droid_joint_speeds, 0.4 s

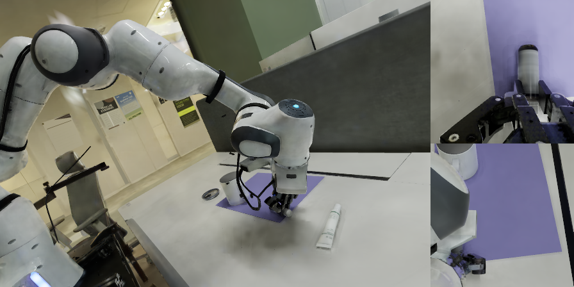R joints -27 58 1 -91 37 129 39, 581 -191 19, 4 50 -87, 100 -8 0, 22. Camera 180 -693 407, 48 86 -19, 77 -51 -39

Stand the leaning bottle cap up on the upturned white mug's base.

[0.42, -0.49, -0.22, -0.53, -0.15, 0.43, 0.29, 1.00]
